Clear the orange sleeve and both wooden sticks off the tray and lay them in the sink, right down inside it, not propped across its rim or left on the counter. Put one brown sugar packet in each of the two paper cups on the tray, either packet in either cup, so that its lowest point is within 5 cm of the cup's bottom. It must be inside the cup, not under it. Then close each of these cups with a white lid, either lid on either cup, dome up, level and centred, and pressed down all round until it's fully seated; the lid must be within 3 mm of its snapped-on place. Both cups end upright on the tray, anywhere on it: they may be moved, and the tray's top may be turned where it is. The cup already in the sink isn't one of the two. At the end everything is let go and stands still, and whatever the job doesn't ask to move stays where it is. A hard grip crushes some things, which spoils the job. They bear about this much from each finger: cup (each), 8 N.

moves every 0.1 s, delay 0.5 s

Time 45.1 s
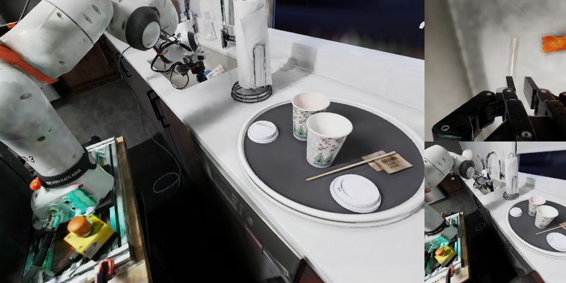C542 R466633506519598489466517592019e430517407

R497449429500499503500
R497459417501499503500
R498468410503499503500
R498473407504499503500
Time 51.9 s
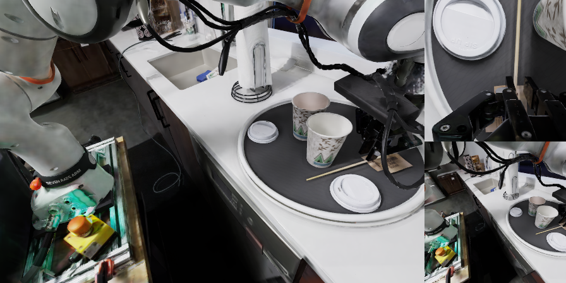C542 R569599332492600498478500598019e458501336

R505507500
R504505500
R504505500
R504505500
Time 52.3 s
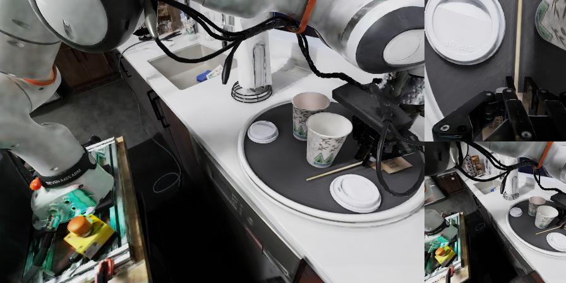C542 R569604333491600499478499598019e459503336

R504505500
R504505500
R504505500
R504505500
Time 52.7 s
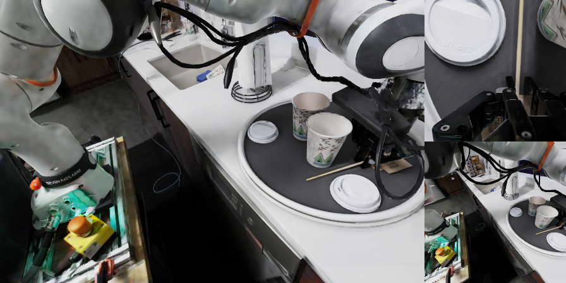C542 R569605333491600499478499598019e459504336

R504505500
R503505500
R501505499
R500505499
R499505498
R499505498
R498505499
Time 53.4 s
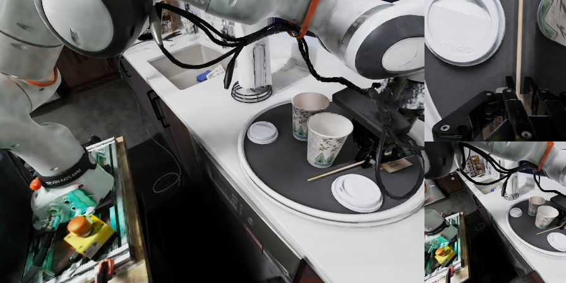C542 R570605333492600499478500598019e459505336

R498502499
R498498499
R498498499
R498499499
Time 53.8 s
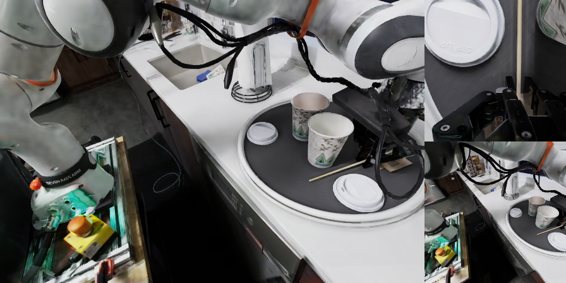C542 R570605333493600498479500598019e459505336

R498499499500500500481
R498498500500500500481
R498499500500500501483
R497498502501500501493
R497498503501500501495
R497498503501500501495
R497498503501500501495
R497498503
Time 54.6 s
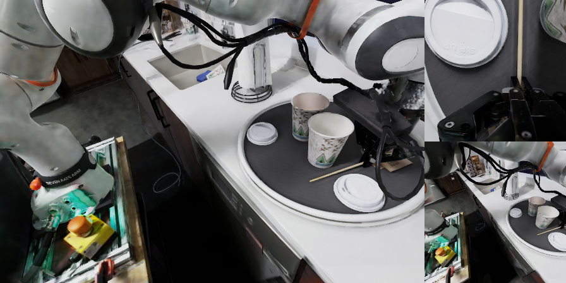C542 R571605332493600498479501598004e459505336

R497498503
R497498503
R497498503
R497498502
R498498501
R498498501
R499498500
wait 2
